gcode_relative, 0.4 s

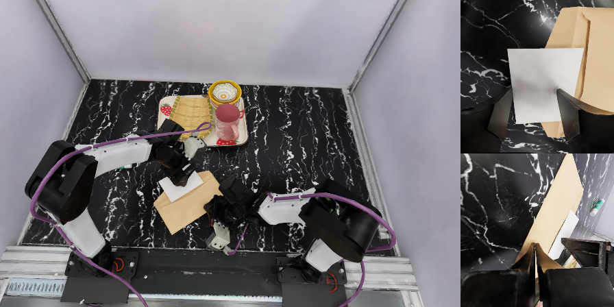R 175 14 19, -2 73 -69, 13 68 72, 0. L 290 114 20, 17 -35 -92, -78 -61 9, 64. Camera -128 -50 870, 52 -1 -86, 3 -100 2

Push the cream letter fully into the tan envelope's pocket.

T1 G91 G1 X-0.2 Y0.7 Z-0.1
T2 G91 G1 X0.6 Y0.2 Z0.1 A-0.1 B-0.1 C-0.2 S64.3
